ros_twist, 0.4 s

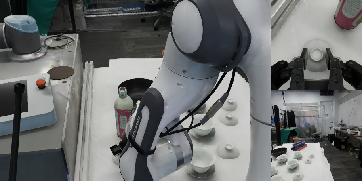R 446 306 40, 44 37 -82, 63 -77 -1, 34. Camera -253 203 732, 83 6 -55, 5 -100 -4

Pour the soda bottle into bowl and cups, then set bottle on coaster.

twist: {linear: {x: 0.037, y: -0.014, z: 0.107}, angular: {x: 0.07, y: -0.10, z: -0.10}}
gripper: {position: 0.085}
